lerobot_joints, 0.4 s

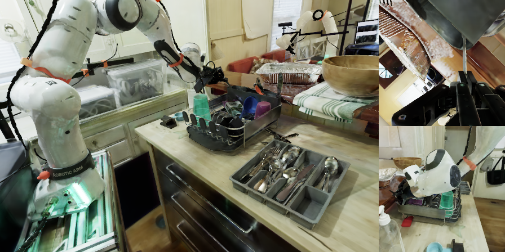R joints 31 40 -6 -89 -109 155 78, 768 342 200, 90 -3 -44, -32 66 -69, 3. Camera 172 -647 495, 30 84 -44, 92 -38 -10
{"j1.pos": 31.2, "j2.pos": 39.8, "j3.pos": -5.7, "j4.pos": -89.4, "j5.pos": -109.3, "j6.pos": 154.9, "j7.pos": 77.6, "grip.pos": 3}

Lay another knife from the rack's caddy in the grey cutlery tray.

{"j1.pos": 32.5, "j2.pos": 32.3, "j3.pos": -3.2, "j4.pos": -91.4, "j5.pos": -96.4, "j6.pos": 152.8, "j7.pos": 63.8, "grip.pos": 0}
